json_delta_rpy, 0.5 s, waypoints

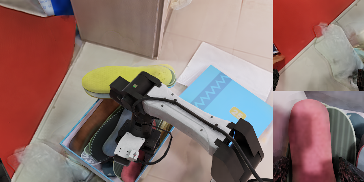R 207 -63 153, -35 32 -88, 76 65 -7, 62. L 280 282 300, 47 2 -88, 4 -100 0, 94. Camera 29 26 918, 42 -21 -88, -44 -90 1

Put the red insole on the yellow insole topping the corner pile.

{"right": {"position": {"x": 0.6, "y": -4.4, "z": -6.3}, "rotation": {"roll": -1.6, "pitch": 0.0, "yaw": 0.0}, "grip": 0.53}}
